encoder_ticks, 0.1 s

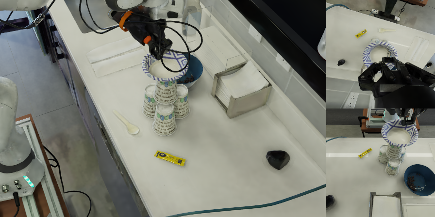R joints -20 -13 17 -117 6 109 -17, 514 -2 299, 6 2 -100, -24 97 0, 32. Camera 112 -854 1158, 29 57 -77, 90 -44 2
1823,1899,2242,720,2111,3285,1852,32

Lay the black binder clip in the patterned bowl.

1811,1963,2236,764,2080,3305,1844,0
